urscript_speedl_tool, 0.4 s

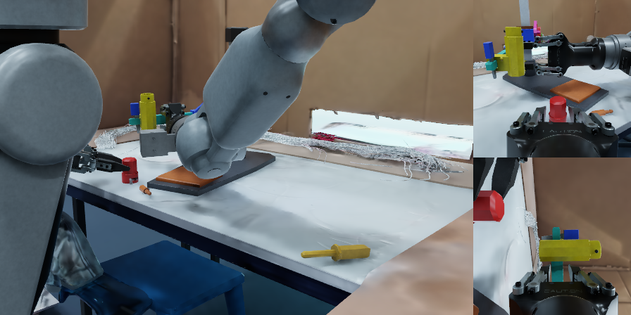R -155 168 1022, -37 0 93, 0 -100 0, 31. L -216 238 903, 92 27 29, 29 2 -96, 38. Camera 272, 0 24 97, 100 -1 0

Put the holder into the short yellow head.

speedl(in_tool([-0.010, -0.016, -0.219, 0.19, -0.27, 1.00]), a=5) # right
rq_move(206) # right
speedl(in_tool([0.006, -0.020, -0.173, -0.08, 0.26, 0.73]), a=5) # left
rq_move(157) # left
